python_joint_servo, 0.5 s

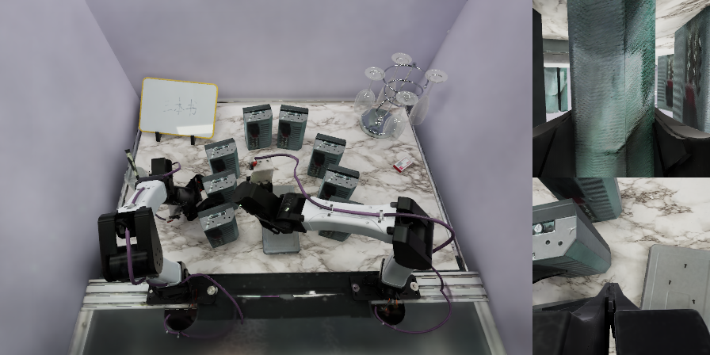R joints 69 101 77 -20 41 42, 247 93 166, 80 28 -53, 24 -96 -15, 3. L joints 8 85 44 -38 44 -106, 281 205 97, 23 -66 -71, 94 34 -1, 59. Camera -146 61 940, 50 -1 -87, -2 -100 1
right.servo_j([1.208, 1.758, 1.350, -0.350, 0.719, 0.736])
right.gripper.move(0.003)
left.servo_j([0.144, 1.485, 0.770, -0.670, 0.768, -1.854])
left.gripper.move(0.059)

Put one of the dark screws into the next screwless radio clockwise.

right.servo_j([1.278, 1.762, 1.430, -0.069, 0.931, 0.451])
right.gripper.move(0.000)
left.gripper.move(0.048)
